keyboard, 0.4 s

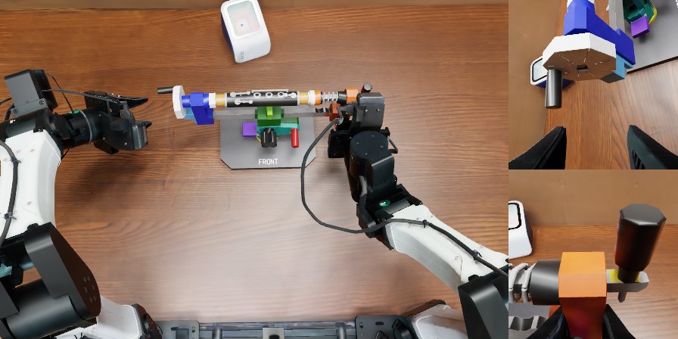R 180 744 363, -3 34 94, 100 0 3, 21. L -205 717 345, 70 51 50, 3 67 -74, 41. Camera 896, 0 95 31, 100 0 0

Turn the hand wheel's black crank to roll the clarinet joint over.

R> x21 L> r1 w1 x1
